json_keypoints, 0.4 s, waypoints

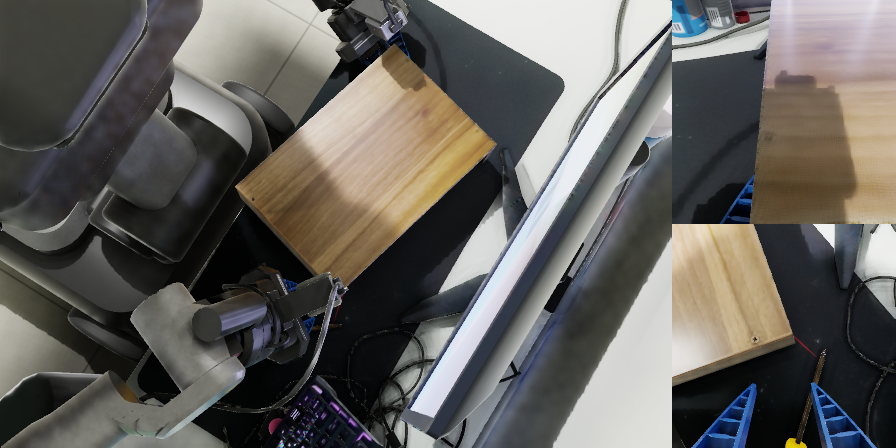R 289 -58 88, 19 42 -89, 83 -55 -8, 43. L 239 317 16, 86 -24 -45, -27 -96 -1, 13. Camera 385 -123 1209, -10 16 -98, 85 52 0
{"right": {"points": [266.7, -108.5, 194.8, 262.8, -40.7, 91.0, 315.5, -75.3, 85.7]}, "left": {"points": [135.7, 345.5, 70.3, 234.3, 301.2, 15.7, 243.2, 333.1, 15.9]}}

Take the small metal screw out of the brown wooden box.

{"right": {"points": [286.5, -40.1, 227.9, 264.6, -1.6, 112.0, 325.6, -19.4, 111.9]}, "left": {"points": [136.2, 345.8, 70.3, 236.7, 308.0, 15.8, 242.0, 327.3, 15.9]}}
